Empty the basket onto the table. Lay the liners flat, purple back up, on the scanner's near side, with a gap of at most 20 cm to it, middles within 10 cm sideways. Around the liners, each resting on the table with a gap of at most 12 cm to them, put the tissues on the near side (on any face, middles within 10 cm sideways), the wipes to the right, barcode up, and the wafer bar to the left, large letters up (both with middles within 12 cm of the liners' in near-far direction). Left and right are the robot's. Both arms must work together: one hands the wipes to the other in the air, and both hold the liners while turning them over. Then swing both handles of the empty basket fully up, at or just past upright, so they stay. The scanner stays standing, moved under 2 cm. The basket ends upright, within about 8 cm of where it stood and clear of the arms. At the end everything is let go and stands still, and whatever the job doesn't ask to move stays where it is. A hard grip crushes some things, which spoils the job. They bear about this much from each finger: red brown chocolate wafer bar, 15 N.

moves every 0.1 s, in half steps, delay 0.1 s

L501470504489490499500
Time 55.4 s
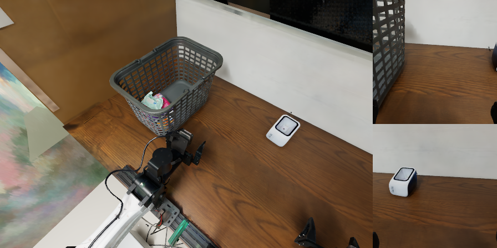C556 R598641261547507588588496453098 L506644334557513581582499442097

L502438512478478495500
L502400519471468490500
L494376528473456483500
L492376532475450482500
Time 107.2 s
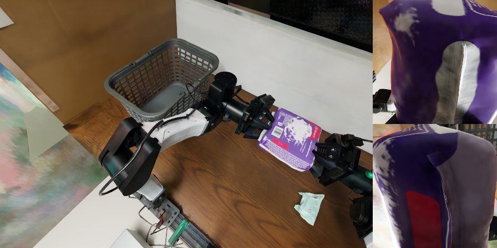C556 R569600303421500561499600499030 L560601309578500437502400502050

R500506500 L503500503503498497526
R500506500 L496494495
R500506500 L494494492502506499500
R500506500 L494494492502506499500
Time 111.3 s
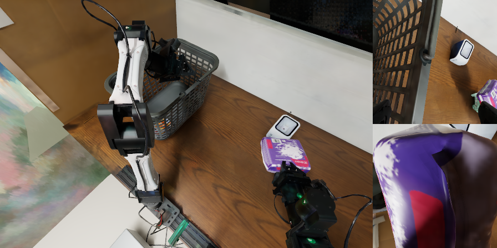C556 R578640308515524596492597477031 L495609377573563525567439458076

R502528496497524503490 L452528523513504523500
R499528496498526501490 L451534522513508526500
R493538495497528503490 L438546524512508531500
R501528494497524503490 L452534520509506524500
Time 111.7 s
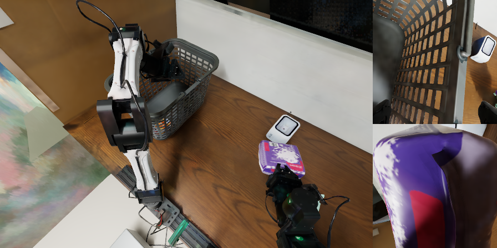C556 R577646308525527593490596474031 L487616380566571526573449454076

R503528495497526503490 L458540511507510525500
R501530494497528503490 L460552504505512529500
R493536495497528503490 L456564502501512530500
R496534495500532503490 L457580494498514532500
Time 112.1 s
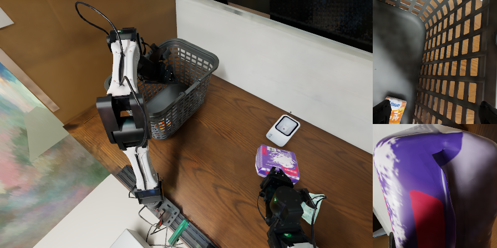C556 R576654307534533588488595470031 L481623381557578525577460450076

R497532497501534502490 L458586490496518534500
R499526498501532502490 L466580486495518532500
R500520503504532502490 L469578481494520531500
R496518508507532502490 L474582477492520532500
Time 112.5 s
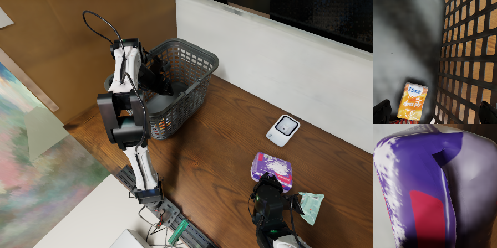C556 R576663305546537581485593466031 L476636378546587518578471444076

R495520507507530502490 L480578475493520529500
R497522505507524502490 L482576471493522529500
R499518506508520501490 L488574466491524527500
R498514507508514501490 L490570465493524526500
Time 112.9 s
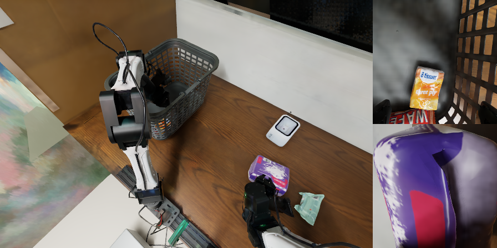C556 R575670304554539575482592466031 L472650374535593508575478438076

R494502512511510501490 L492546478498518520500
R493496513511506501490 L496534483500514516500
R493496513510506502490 L497530487502512512500
R492498512508504501490 L500530484500510510500
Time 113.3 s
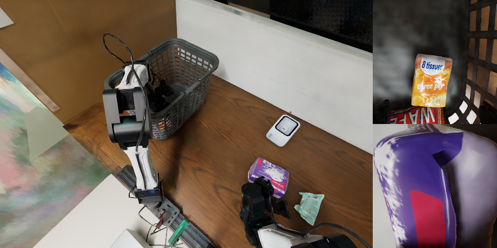C556 R576673304556538574480592467031 L471659370527596503572482433076

R492496512508504501490 L501522489501510507500
R492496512508504501490 L504516492502508506500
R490494510508504501490 L503512495502506506500
R492492512508504501490 L505512493502506506500
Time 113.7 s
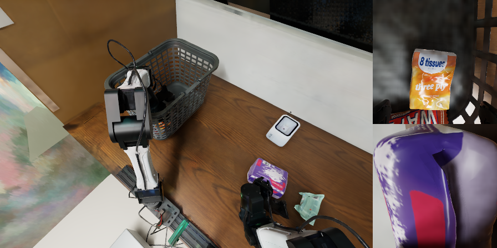C556 R576675304556538574480592467031 L470663368525597501571483431076

R490494510507502499490 L506510495502506506500
R490496510507502499490 L505510493501506504500
R490498510506502501490 L503508495501506504500
R491498508 L503504497
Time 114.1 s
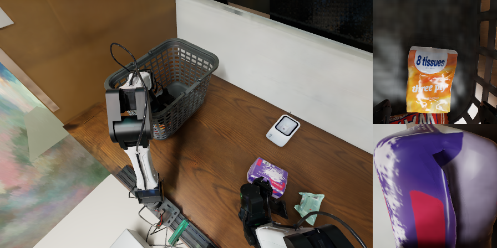C556 R576675304556537574480593469031 L470666367523597500570484430076

R491496508 L506500501
R491496508 L506498501
R491496508 L507498502
R491496508 L506498501
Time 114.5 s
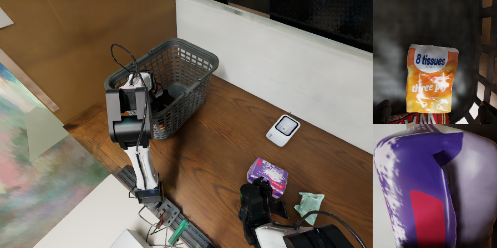C556 R576675304557537574480593469031 L470667367522598499569484430076

R491496508 L508498501
R492496506 L506498501
R497496505 L503496500
R500496503 L500496500
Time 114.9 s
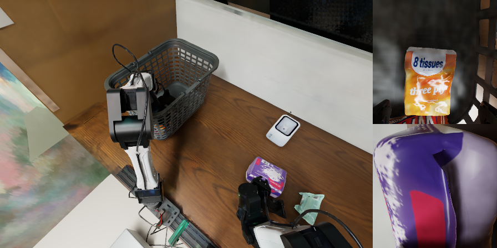C556 R575675305556536574479593470031 L471667367521598499569484429076

L500496500
L501494502
L501494502
L501496502
L500496500
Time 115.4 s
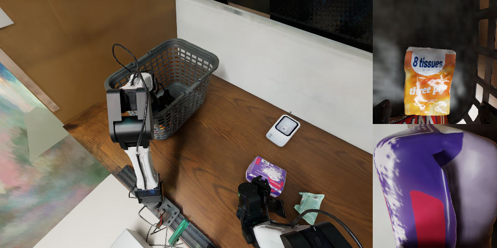C556 R575675305557536574479593471031 L471667367521598500568485429076

L500498500
hold
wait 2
R500500500500500500540 L501516502496502501500
R500500500500500500540 L504532505490504503500
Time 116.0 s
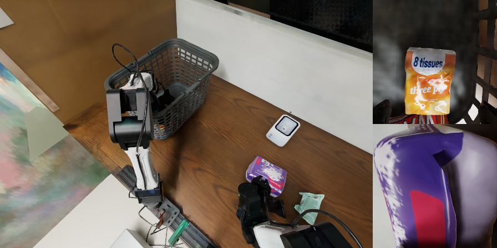C556 R575674306557535574479594472048 L471666367521598500568485429076

R492506486488486502526 L505548506484506505500
R483508475480474503506 L505562509479506506500
R477504468475464507500 L501560514481506508500
R471502467473458508500 L499552518483506508500
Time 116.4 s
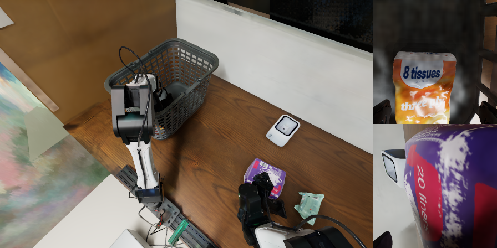C556 R573676303553541575481591464075 L472673366519598492567481428076

R471506467472456510500 L498534517489504506500
R472510466471454508500 L498522514495502504500
R471510464472454510500 L497510512
R470510463470452511500 L497508512
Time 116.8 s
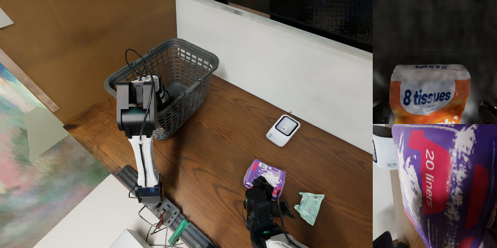C556 R569676299536554576486583447075 L472678367516598487565479427076

R472500458472454510500 L499508511
R471490457473454511500 L499508511
R480474465485466510500 L499508508
R488462479495478507500 L499506506
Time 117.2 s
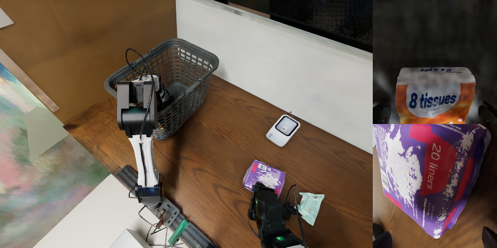C556 R566675291518570569496571430075 L472678368516598487566480427076

R496458488504486505500 L500504503
R501460494505492503500
R503464497504496502500
R503470497
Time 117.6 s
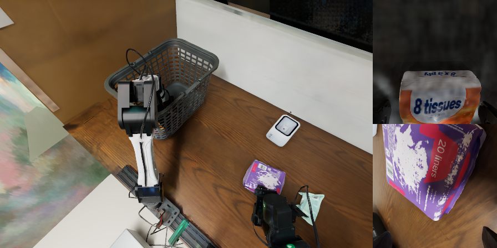C556 R566671288514571569499570429075 L472679369516598487566480427076

R504468502505498503500
R504468502505498503500
R505468503505498503500
R505468503505498503500
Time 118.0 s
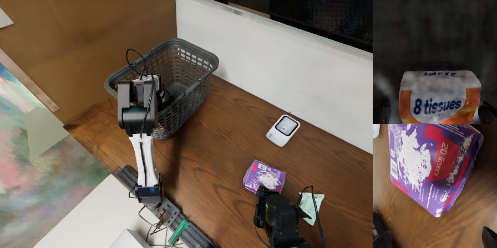C556 R566668287514571569499570429075 L472679369516598487566480427076

R504474505505498503500
R502480506505496503500
R501486504
R501488504
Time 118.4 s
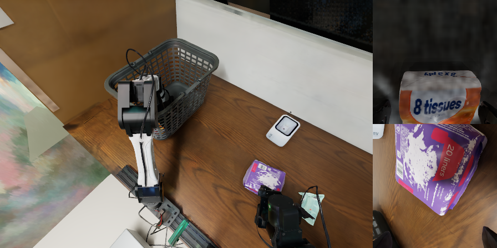C556 R567667287514570570499570429075 L472679369516598487566479427076

R501488504
R501488504
R500490503
R500492503
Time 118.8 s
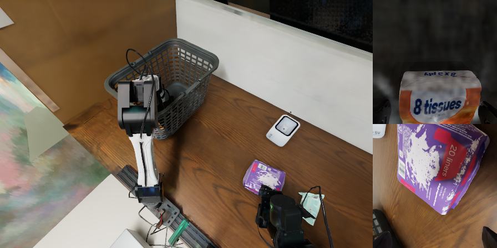C556 R567666287513570571499571430075 L472679369516598487566479427076

R500496503
hold
hold
hold
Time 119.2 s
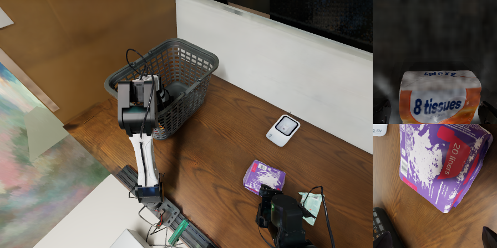C556 R567665288512569571499572430075 L472679369516598487566479427076

L500500500499500498465
L500500500499500498465
L500498500500500500483
L501496502500500500493
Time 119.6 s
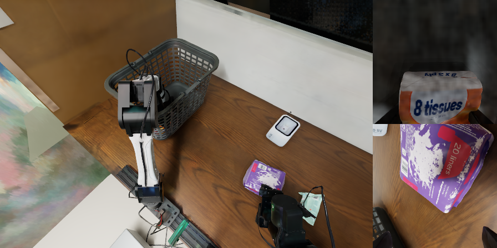C556 R567665288512569571499572430075 L472679368516598486566479427048

L501496502500500500493
L500498500500500500493
L500498500
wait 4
R528472477498504488500 L498452510507500499490
R555446453500504477500 L495406519513498500490
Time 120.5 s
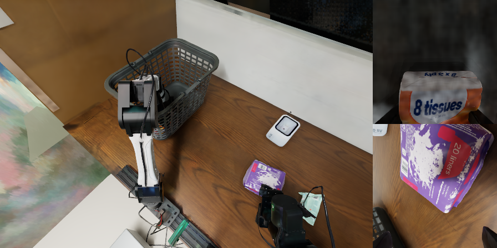C556 R568665286513571569499570428075 L472678368516598485566478428048

R568432448503504469500 L493388529523498500504
R567436456507502467500 L492382535531498501500
R563456457500500464500 L491386527532498502500
R546476468497500474500 L494418518524498501500
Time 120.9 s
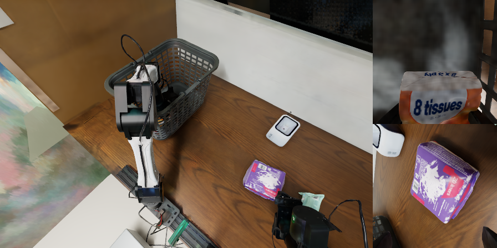C556 R578654278525567570507571430075 L472662372515599494566485426048

R545476467496500473500 L493420511524498501500
R550474460495500471500 L492414509524496501500
R559464452496500470500 L492396512530496502500
R543472468497498474500 L492412512527496502500
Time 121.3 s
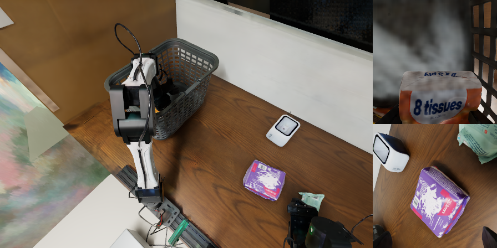C556 R587649271535563569514570430075 L472651374515599503566493425048

R539474469496496475500 L491412505527494502500
R542474463494496474500 L493412498526494500500
R550466457495498471500 L493398498530492502500
R532474472495494478500 L494412499527492502500
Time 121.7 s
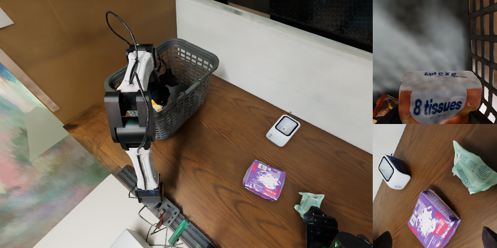C556 R595645266544559568519567429075 L472641375515598513566500425048

R532476472494492479500 L497412493527492502500
R537472466494492477500 L500412484524492501500
R544468459494492474500 L503400482530492502500
R524476476494488479500 L502416486527492502500
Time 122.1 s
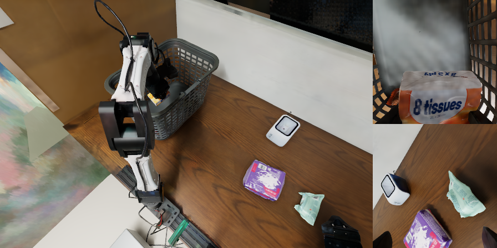C556 R605638257556552565525564427075 L472628374514596525568510427048

R502488496496484488500 L509418480526494500500
R488502507495484497500 L516420472524494501500
R489504506497490500500 L521410465527494502500
R491504505498492501500 L515422470523492500500
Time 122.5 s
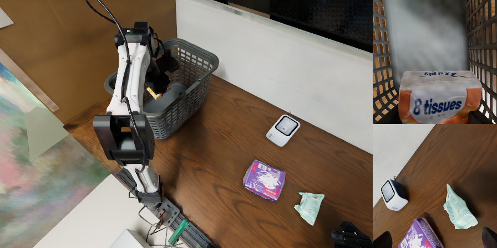C556 R607636256556550566532561427075 L475617371513593536568518429048

R493504503 L520430464522492498500
R493504503 L529440456519492498500
R494504502 L540438445519492498500
R496502501 L526450456516490497500
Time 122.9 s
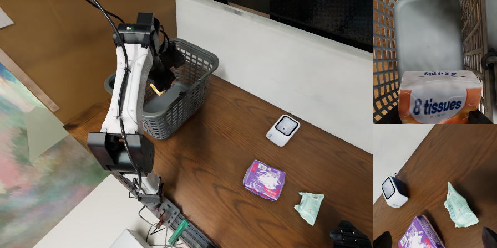C556 R606636257554550567533561428075 L481607365514589544568524430048

L529468453512488496500
L537484450506488495500
L550492437504490492500
L530498451502488493500
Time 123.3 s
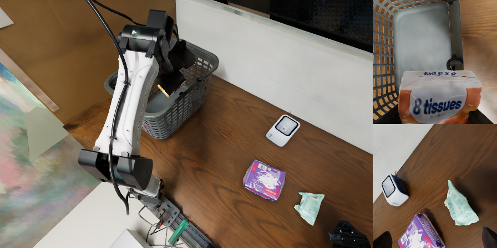C556 R605637257553551568534561428075 L490602358517586549568526431048

L527514453498488494500
L532530451492488496500
L545538444491490495500
L526526459495488497500
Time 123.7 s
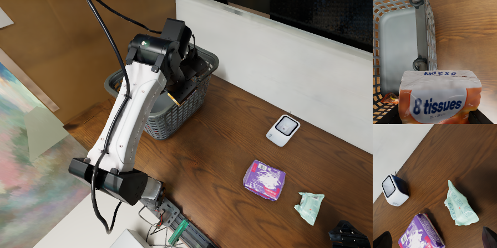C556 R605637257553551568534561428075 L499605349519587545568522430048

L523530461495486497500
L527538457493486498500
L537548450490488498500
L522536467495486497500
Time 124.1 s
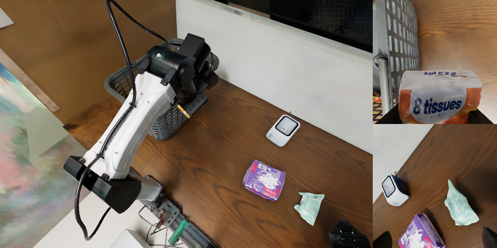C556 R605637257553551568534561428075 L506611341519590540568517429048

L519538467493486498500
L523544461492488499500
L531554452489490499500
L518540468493488498500
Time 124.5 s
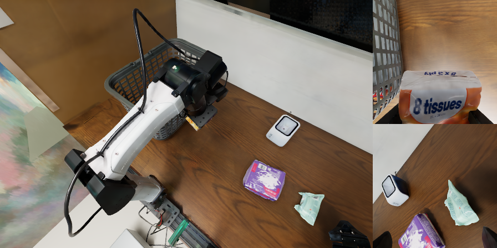C556 R605637257553551568534561428075 L511617335519592535568513428048

L517542466494486499500
L521546462493486501500
L527558453488488502500
L516544469493488501500
